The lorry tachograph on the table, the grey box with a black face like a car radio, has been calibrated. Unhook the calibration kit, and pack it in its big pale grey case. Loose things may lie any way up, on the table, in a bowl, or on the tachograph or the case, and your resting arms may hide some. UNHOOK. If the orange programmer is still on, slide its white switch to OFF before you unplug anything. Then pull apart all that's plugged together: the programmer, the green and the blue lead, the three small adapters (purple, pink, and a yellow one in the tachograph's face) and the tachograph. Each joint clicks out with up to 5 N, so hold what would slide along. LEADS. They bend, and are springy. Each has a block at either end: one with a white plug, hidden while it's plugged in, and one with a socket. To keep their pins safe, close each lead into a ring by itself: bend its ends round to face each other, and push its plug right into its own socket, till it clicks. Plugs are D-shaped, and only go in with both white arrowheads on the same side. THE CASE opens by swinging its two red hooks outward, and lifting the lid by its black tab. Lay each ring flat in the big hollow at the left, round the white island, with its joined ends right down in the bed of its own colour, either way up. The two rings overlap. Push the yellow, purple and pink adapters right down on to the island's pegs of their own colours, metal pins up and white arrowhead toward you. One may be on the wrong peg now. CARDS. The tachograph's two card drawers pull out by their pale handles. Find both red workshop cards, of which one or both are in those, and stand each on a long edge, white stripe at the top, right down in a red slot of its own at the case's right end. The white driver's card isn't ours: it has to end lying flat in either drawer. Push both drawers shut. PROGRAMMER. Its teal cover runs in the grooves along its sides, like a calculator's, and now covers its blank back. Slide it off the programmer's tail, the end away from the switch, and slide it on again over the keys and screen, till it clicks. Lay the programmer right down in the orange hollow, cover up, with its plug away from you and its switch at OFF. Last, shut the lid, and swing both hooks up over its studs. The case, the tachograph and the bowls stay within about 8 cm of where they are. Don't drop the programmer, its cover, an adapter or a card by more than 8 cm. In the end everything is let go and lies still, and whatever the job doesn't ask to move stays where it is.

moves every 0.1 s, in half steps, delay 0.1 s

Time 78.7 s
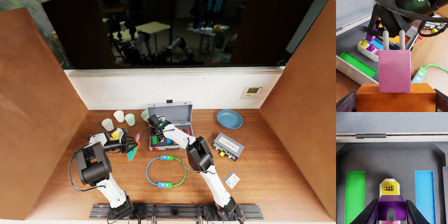C548 R486700384498583555600498507024 L449680354587532538548463421064

R498510492
R500506496
hold
hold
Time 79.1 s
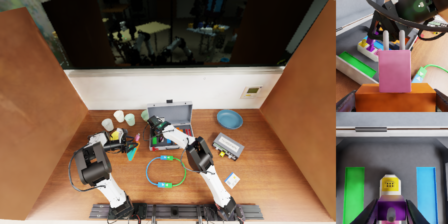C548 R486702383499584554600497507024 L449680354587532538548463421064

hold
hold
hold
hold
hold
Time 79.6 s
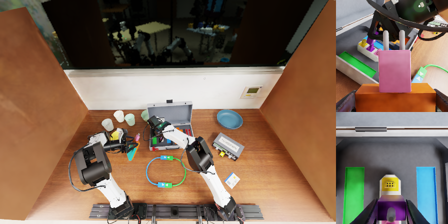C548 R486702383499584555600497507024 L449680354587532538548463421064

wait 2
R498504500
R498506500
R498508500
R500512498
R500514498
R500514498
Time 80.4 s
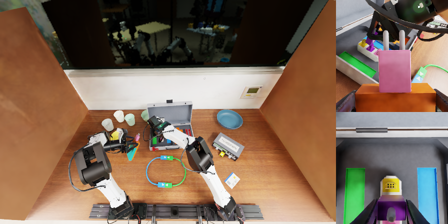C548 R486702383498584555600497507024 L449680354587532538548463421064

R498512498
R498514498
R498514498
R500514496
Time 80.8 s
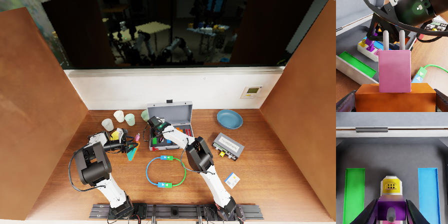C548 R486702384498583555600498507024 L449680354587532538548463421064

R500514496
R500514496
R500514496
R500514496
R500514496
R500514496
R500514496
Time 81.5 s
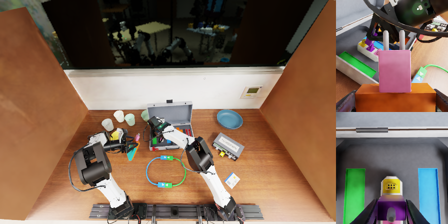C548 R486702384498583556600498507024 L449680354587532538548463421064

R500512496
R500512498
R500512498
R500512498
R500512498
R500512498
R500512498
R500510498
R500510498
R500510498
R500510498
R500510498
R500510498
R500510498
R500508498
R500498498
R500486498
R500476500
R498464504
R494464508
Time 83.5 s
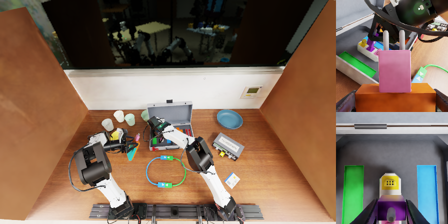C548 R486703382499584554600497507024 L449680354587532538548463421064

R493464512506500504490
R495462514508500504490
R497464514508500504490
R497464514508500504490
R497464512508500504490
R497464512506500504490
R497466512506500504490
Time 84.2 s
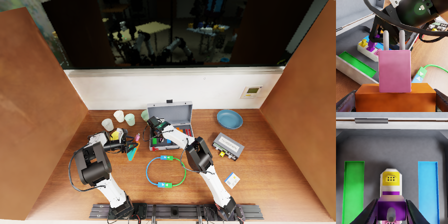C548 R486703382499585552600496508024 L449680354587532538548463421064

R497468514508500504490
R500478510506500502490
R502482508
R500482506
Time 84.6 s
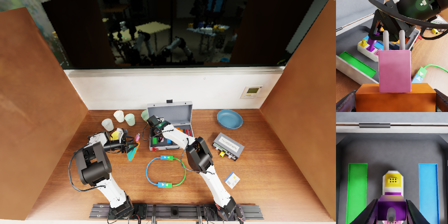C548 R485701382498585552600497508024 L449680354587532538548463421064

R500482506
R500484504
R500484504
R500486502
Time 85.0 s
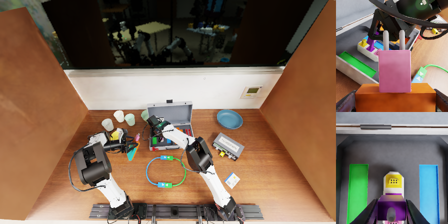C548 R485701382498585553600497509024 L449680354587532538548463421064

R500486502
R502486502
R502488502
R502490502
R500496500
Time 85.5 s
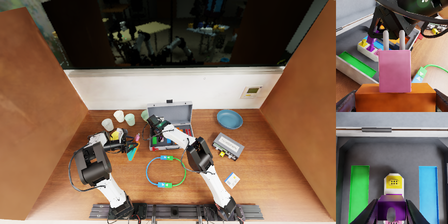C548 R485699383497584554600498508024 L449680354587532538548463421064

hold
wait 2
R500508502
R502514504
R500516502
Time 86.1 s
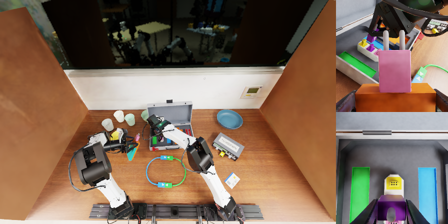C548 R485698383497584555600498508024 L449680354587532538548463421064

R502522500
R502530498
R504532496
R506534494494500494490
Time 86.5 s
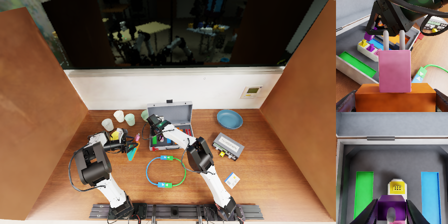C548 R484698384495582556600500508024 L449680354587532538548463421064

R508536492494500494490
R508534492494500494490
R508536492492500494490
R508536490492500494490
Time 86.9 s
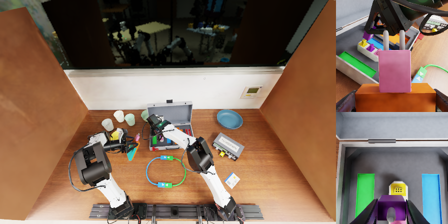C548 R484697385495582557600500508024 L449680354587532538548463421064

R508536490492500494490
R508534490492500494490
R506528494494500496490
R504522496496500496490
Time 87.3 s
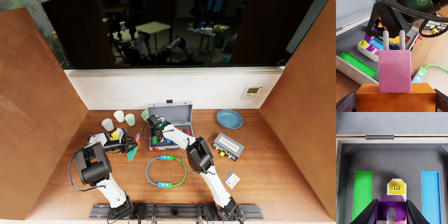C548 R484699384496583556600499508024 L449680354587532538548463421064

R504522496
R502518498
R502516498
R500510500
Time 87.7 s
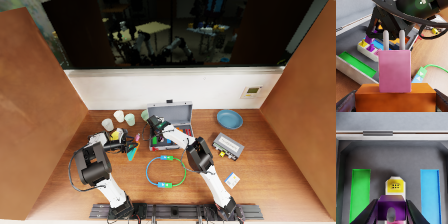C548 R485700384497583555600498508024 L449680354587532538548463421064

R500504500
hold
R500496502
R500496502
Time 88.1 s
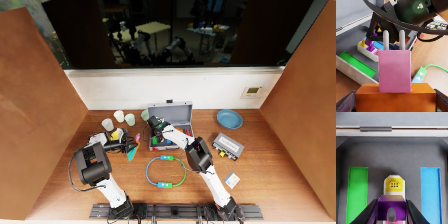C548 R485702383498584555600498508024 L449680354587532538548463421064

R498496500
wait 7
R500500502
R500502502
R500504502
R500506500
R500510500
R500512500
R500512500
R502514500
R502514500
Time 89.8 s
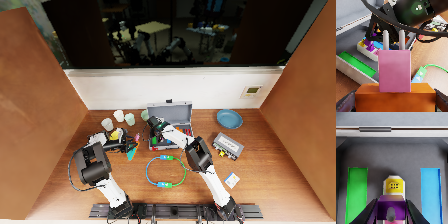C548 R485702384497583555600498508024 L449680354587532538548463421064

R502514498
R502514496
R502514496
R502514496
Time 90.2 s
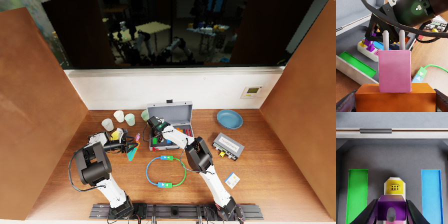C548 R485702384497583556600498508024 L449680354587532538548463421064

R502512494
R502512494
R502510494
R500510494
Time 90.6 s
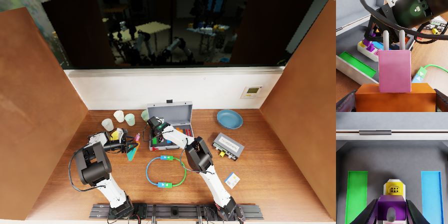C548 R485703384498582557600498508024 L449680354587532538548463421064

R500508494
R498506494
R498506494
R498506496
R498504496
R498504496
R498504498
R500494498
R500484498
R500474500
R500464500
R498468502
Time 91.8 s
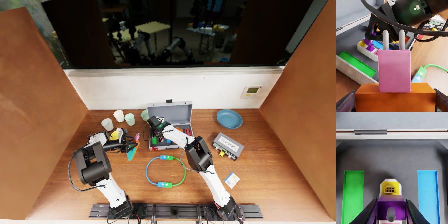C548 R486703384499583555600497507024 L449680354587532538548463421064

R492470506
R490472510506500504490
R490472510506500504490
R490472510506500504490
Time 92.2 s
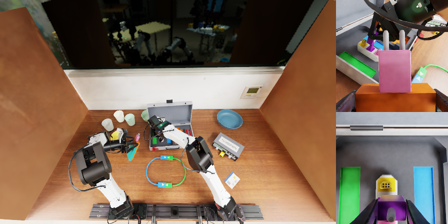C548 R487702384499585553600496507024 L449680354587532538548463421064

R489472512506500504490
R489474512508502504490
R491474516508502504490
R493478514508502502490
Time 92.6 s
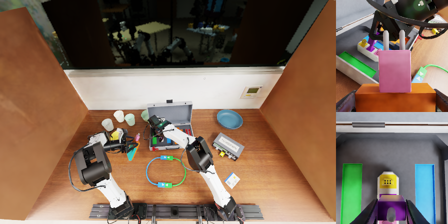C548 R487702383498586552600497508024 L449680354587532538548463421064

R496484510506502502490
R500494504
R502498504
R502498504
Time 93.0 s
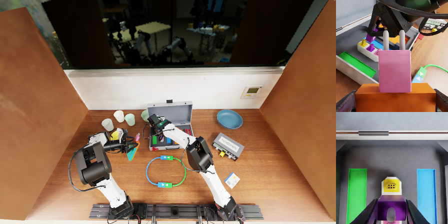C548 R486700384497585553600498508024 L449680354587532538548463421064

hold
hold
hold
hold
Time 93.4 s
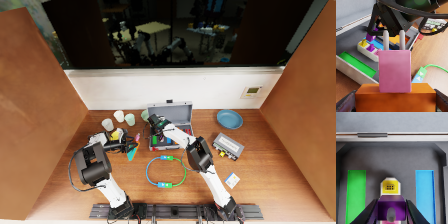C548 R486699384498584554600498507024 L449680354587532538548463421064

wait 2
R500504498
R500510498
R502516494
R504524490
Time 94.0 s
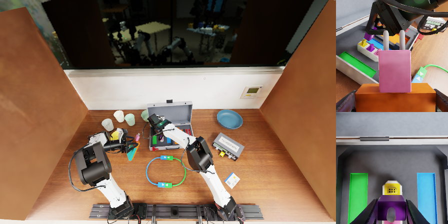C548 R485699385497583556600499507024 L449680354587532538548463421064

R509526488
R509522486496500496490
R507518488
R509518486494500496490
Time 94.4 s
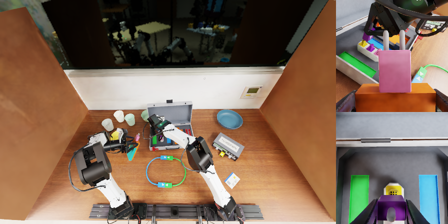C548 R485700386496583556600499507024 L449680354587532538548463421064

R507514486496500496490
R507514488
R507512488
R504502494
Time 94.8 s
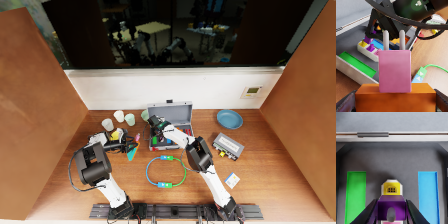C548 R486702385498583555600498507024 L449680354587532538548463421064

R504498496
R502496498
R502496498
R502496498
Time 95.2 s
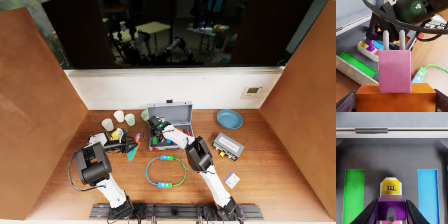C548 R486702384498584555600497507024 L449680354587532538548463421064

R502496500
R502496500
R502496498
R502496500
R502496500
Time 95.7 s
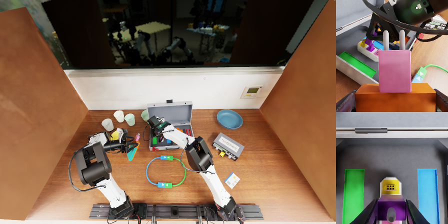C548 R486702384498584555600497507024 L449680354587532538548463421064

R500496500
hold
R500496500
R500496500
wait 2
R500496500
hold
R500498500
R500502500
R500504498
R498508498
R498510500
R498514500
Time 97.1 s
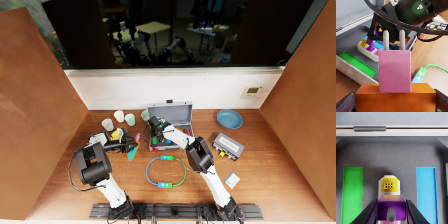C548 R486702383499584555600497507024 L449680354587532538548463421064

R498512500
R498512500
R498512502
R498512500
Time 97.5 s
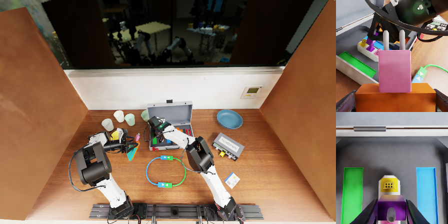C548 R486702383498583555600497507024 L449680354587532538548463421064

R498512502
R498512500
R498512500
R498512500
R498512500
R498512500
R500512500
R500512500
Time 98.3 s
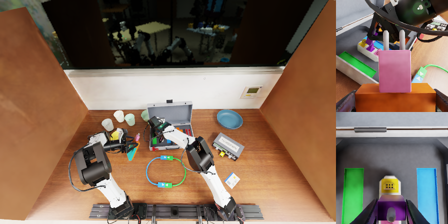C548 R486702384498583556600498507024 L449680354587532538548463421064

R500510498
R500510498
R500510498
R500510498
R500510498
R500510498
R500510498
R500510498
R500510498
R500510498
R500498500
R500488498
R500476500
R498464502
R496464504
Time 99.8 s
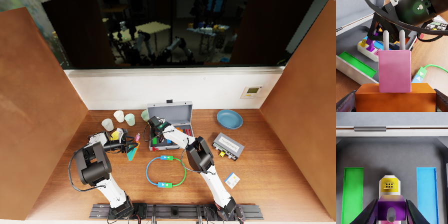C548 R486702383499584554600497507024 L449680354587532538548463421064

R496466508
R494466510
R494466510
R494466510504500504490
R494466508506500504490
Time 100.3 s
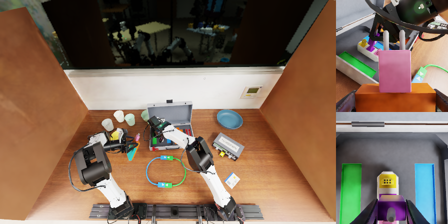C548 R487703382499585553600496507024 L449680354587532538548463421064

R494466510506500504490
R498470510506500504490
R498472508506500502490
R500482504
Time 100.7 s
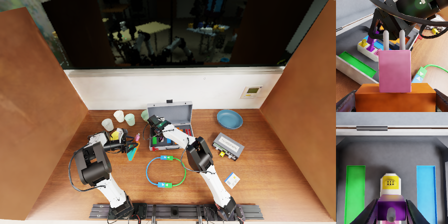C548 R486701383498585553600497508024 L449680354587532538548463421064

R500482504
R502486504
R504490502
R504490500
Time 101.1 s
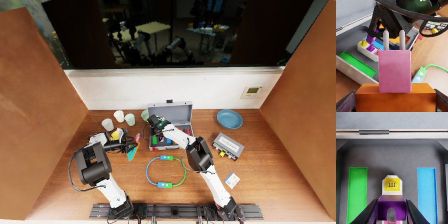C548 R486700383498584554600498508024 L449680354587532538548463421064

R502492500
R502490500
R502492502
R502492502
R502492500
R500492500
R500492500
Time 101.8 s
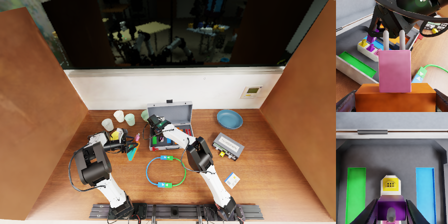C548 R486700383498584554600497507024 L449680354587532538548463421064

R500492500
R500492500
R500492500
R500494500
R500494500
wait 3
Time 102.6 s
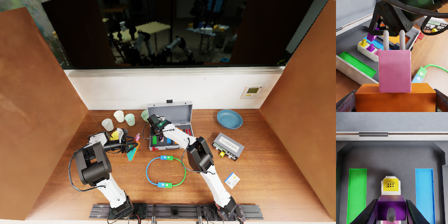C548 R486699384498584554600497507024 L449680354587532538548463421064

hold
R500508502
R498512502
R498518504
R496522504
R496522504
R498522502
R498524502
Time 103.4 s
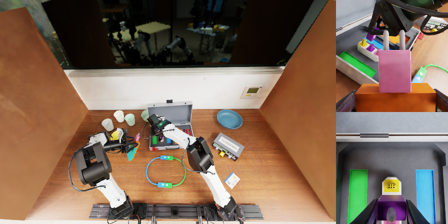C548 R486698384498584555600498508024 L449680354587532538548463421064

R498524502
R498524502
R498524502
R500524500
R500526498
R502524498
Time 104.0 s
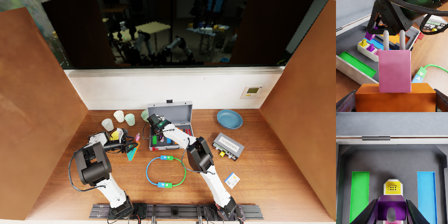C548 R485698384497583556600499508024 L449680354587532538548463421064

R502526496
R502524496
R502522496
R502518496
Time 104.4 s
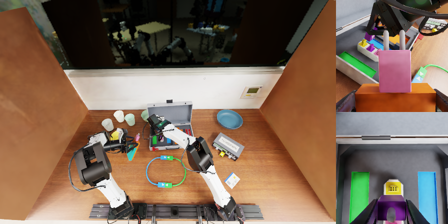C548 R485699384497583555600498508024 L449680354587532538548463421064

R502510498
hold
hold
hold
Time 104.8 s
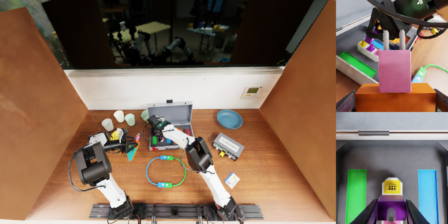C548 R485701384498584554600497508024 L449680354587532538548463421064

R500502500
R500506500
R500508498
R500508500
R500508500
R498506500
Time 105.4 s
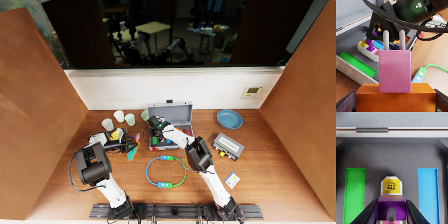C548 R486702384498584554600497508024 L449680354587532538548463421064

R498510500
R500510500
R502512498
R502514498
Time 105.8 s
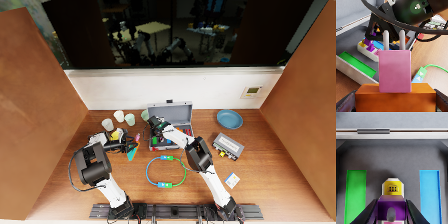C548 R485703384498583555600498508024 L449680354587532538548463421064

R502512496
R502510496
R502510496
R502510496
R502510494
R502510494
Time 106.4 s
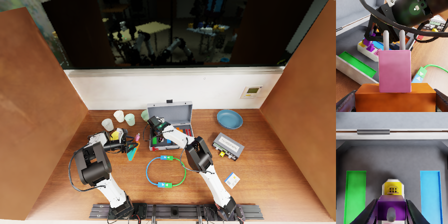C548 R485703385498583556600498507024 L449680354587532538548463421064

R500508496
R500506496
R500506496
R500506496
R500506496
R500506496
R500504498
R500506498
R498504498
R498504498
R500504498
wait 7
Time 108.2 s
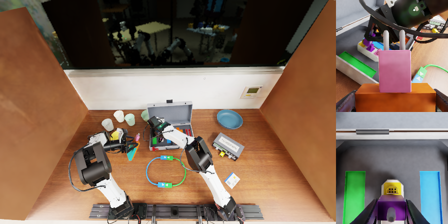C548 R485704385498583556600498507024 L449680354587532538548463421064

hold
R498496500
R496494500
R496494500
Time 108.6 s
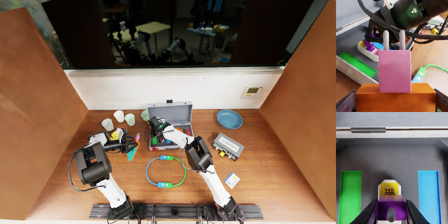C548 R486705385498583555600497507024 L449680354587532538548463421064

R498478500
R498464500
R498464500
R496466500
R492470500
R492470500
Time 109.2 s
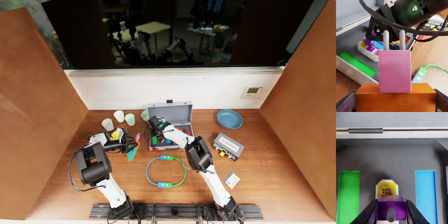C548 R487704385499584554600497506024 L449680354587532538548463421064

R492470500
R492470500
R492470500
R492470500
R492470496
R490468492
R491470488
R489470483
R489470483
R489470483
R489470483
R489470483
R489470483
R489470483
R489470483
R489470483
R489472481
R489476479
R487478479
R485476479502496504490
R483476477502496506490
R481476477502496506490
